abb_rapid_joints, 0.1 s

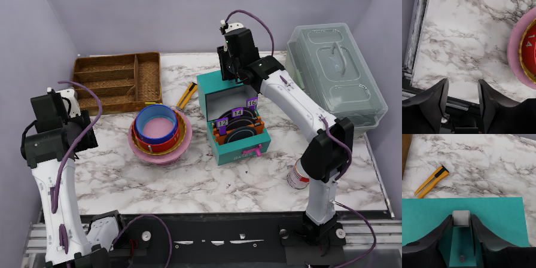R joints 32 112 111 -34 13 8, 477 -46 244, 78 23 -58, 29 -96 0, 22. L joints 16 57 72 -65 1 0, 218 369 253, 62 18 -77, 27 -96 0, 39. Camera -156 38 956, 48 0 -88, -1 -100 -1
T_ROB_R: MoveAbsJ [31.7,112.1,110.8,-34.4,12.8,8.2], vmax, fine, tool0;
T_ROB_R: g_MoveTo 22.0;
T_ROB_L: MoveAbsJ [15.6,57.5,72.5,-64.9,0.8,0.0], vmax, fine, tool0;
T_ROB_L: g_MoveTo 38.6;

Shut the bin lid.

T_ROB_R: MoveAbsJ [33.1,103.0,100.2,-29.6,15.2,8.8], vmax, fine, tool0;
T_ROB_R: g_MoveTo 11.7;
T_ROB_L: g_MoveTo 39.4;
